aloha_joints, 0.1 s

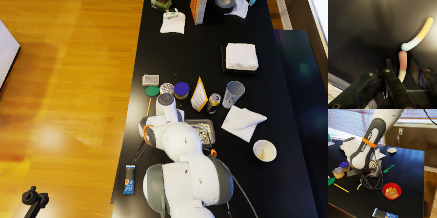R joints 18 50 5 -97 -6 147 61, 612 255 17, 0 0 -100, 56 83 0, 32. Camera 183 132 1138, 44 13 -89, 29 -96 0
[0.317, 0.875, 0.081, -1.689, -0.113, 2.560, 1.065, 0.36]

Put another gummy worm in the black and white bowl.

[0.315, 0.895, 0.083, -1.658, -0.115, 2.553, 1.050, 0.33]
